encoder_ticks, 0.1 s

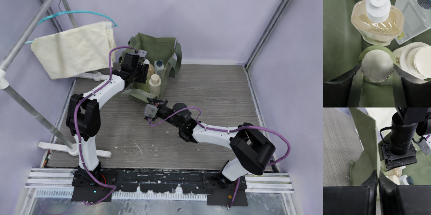R joints 50 89 43 46 -7 -47, 306 57 226, 53 85 2, 58 -38 72, 3. L joints -22 114 93 -16 -3 -2, 515 109 148, 75 -25 -61, -31 -95 0, 47. Camera -146 -9 909, 52 0 -86, 2 -100 0
2619,3056,2538,2577,1963,1516,3,1797,3346,3109,1861,2016,2025,47

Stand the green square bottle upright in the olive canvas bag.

2619,3056,2538,2577,1963,1516,0,1798,3346,3109,1842,2018,2026,1
